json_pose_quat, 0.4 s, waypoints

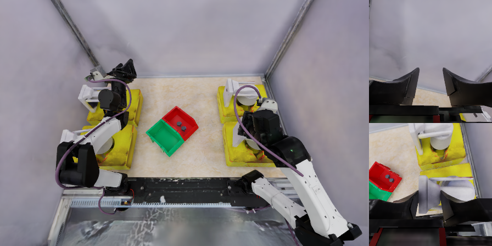R 211 -273 252, 81 -8 -58, -15 -99 -8, 55. L 458 253 387, 89 5 46, -20 -85 49, 63. Camera -111 -23 857, 49 3 -87, 0 -100 -3
{"right": {"position": [0.211, -0.273, 0.252], "rotation": [0.001, 0.886, -0.086, 0.456], "gripper": 0.055}, "left": {"position": [0.458, 0.253, 0.387], "rotation": [0.219, 0.494, 0.164, 0.825], "gripper": 0.063}}

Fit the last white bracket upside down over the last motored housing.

{"right": {"position": [0.217, -0.267, 0.240], "rotation": [-0.014, 0.880, -0.073, 0.470], "gripper": 0.015}}
